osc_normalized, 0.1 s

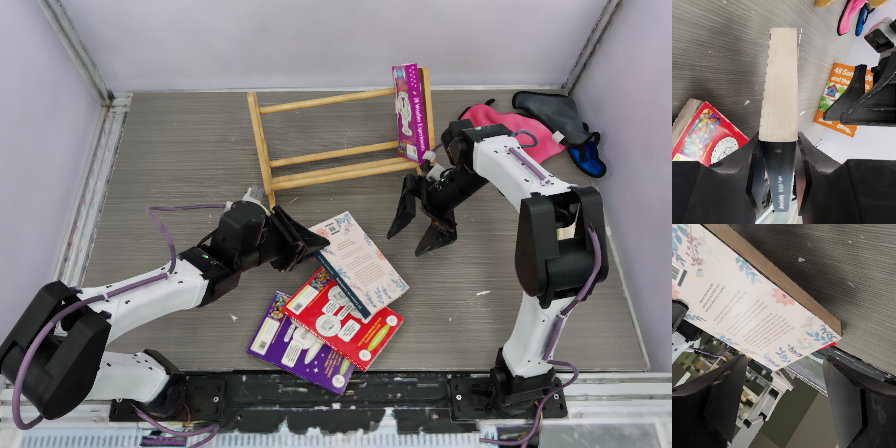R 265 -131 119, -18 62 -76, -24 -78 -58, 64. L 259 33 117, 57 -63 -53, 23 -49 84, 22. Camera -173 -11 966, 49 1 -87, -1 -100 -2

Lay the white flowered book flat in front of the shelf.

[0.012, -0.013, 0.071, 0.111, 0.165, -0.174, -0.46, 0.012, 0.008, 0.080, 0.013, -0.190, -0.085, 1.00]
